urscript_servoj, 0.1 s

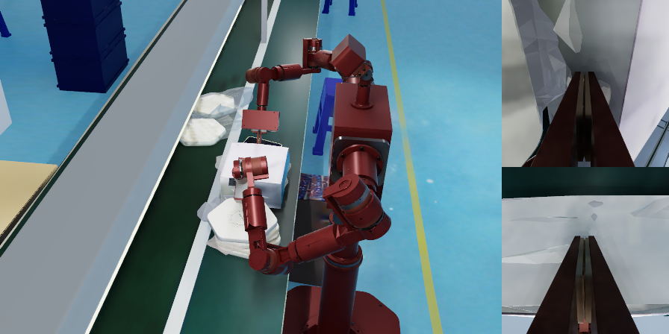R joints -38 29 39 -110 100 77 131, 351 -298 120, 0 55 -84, -100 1 0, 0. L joints 36 94 -35 -95 -59 81 -77, 358 -27 124, 0 -69 -73, 0 -73 69, 0. Camera 122 1552 1300, 11 -82 -56, -99 -14 0
servoj([-0.6652, 0.5042, 0.6780, -1.9169, 1.7410, 1.3507, 2.2917]) # right
rq_move(255) # right
servoj([0.6350, 1.6484, -0.6082, -1.6552, -1.0373, 1.4123, -1.3486]) # left
rq_move(255) # left

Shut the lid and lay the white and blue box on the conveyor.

servoj([-0.6751, 0.4987, 0.6844, -1.9155, 1.7557, 1.3353, 2.2689]) # right
servoj([0.6430, 1.6465, -0.6167, -1.6585, -1.0403, 1.3989, -1.3396]) # left
